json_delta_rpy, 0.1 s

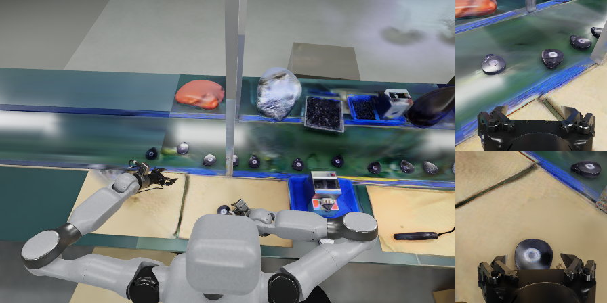R 369 -8 42, 40 50 -77, 78 -63 0, 87. L 534 287 95, 58 -42 -70, -57 -82 1, 87. Camera -82 -49 1243, 56 4 -83, 6 -100 0

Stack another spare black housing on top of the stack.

{"right": {"position": {"x": 1.2, "y": 1.5, "z": -6.9}, "grip": 1.00}, "left": {"grip": 1.00}}
